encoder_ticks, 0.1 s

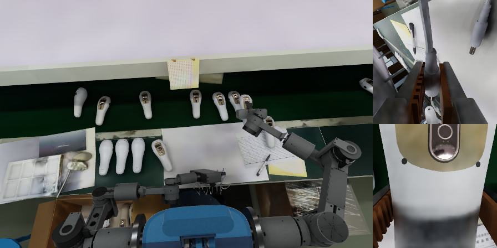R joints -5 60 -77 -121 -72 -123, 585 -335 106, 50 -10 -86, -9 -99 7, 51. L joints 37 89 -92 -33 33 94, 268 -158 75, 18 -84 -51, 36 53 -77, 9. Camera 22 14 1124, 46 -1 -89, -6 -100 -2
1994,2736,1173,671,1229,644,51,2469,3061,1007,1671,2421,3118,9

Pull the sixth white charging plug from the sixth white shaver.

2002,2722,1199,681,1254,604,9,2469,3061,1007,1671,2421,3118,0
